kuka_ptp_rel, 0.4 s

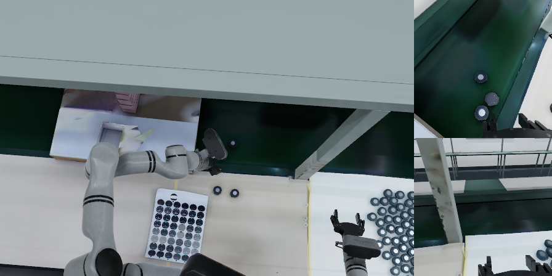R joints -3 120 -61 -96 -126 -62 128, 421 -329 118, 79 21 -58, 26 -97 1, 64. L joints -57 -80 153 78 110 41 -200, 423 128 54, 31 -24 -92, -64 -76 -2, 45. Camera 112 18 1459, 26 12 -96, 41 -91 0

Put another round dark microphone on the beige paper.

L: PTP_REL {A1 1.19, A2 -0.90, A3 -6.36, A4 -18.73, A5 -24.86, A6 5.55, A7 45.83}
L: GRIP(46.0)
